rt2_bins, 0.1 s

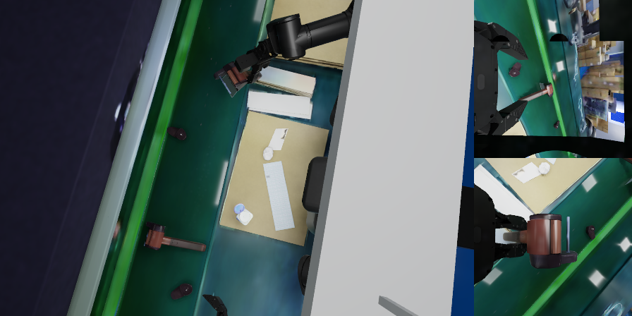R 383 -446 163, 29 11 -95, 68 -72 13, 31. L 374 454 242, 75 -31 -59, -37 -93 1, 108. Camera 297 104 1308, 4 -17 -98, -98 -22 0

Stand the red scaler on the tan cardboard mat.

0 125 131 128 130 130 124 255 128 128 128 128 128 128 0
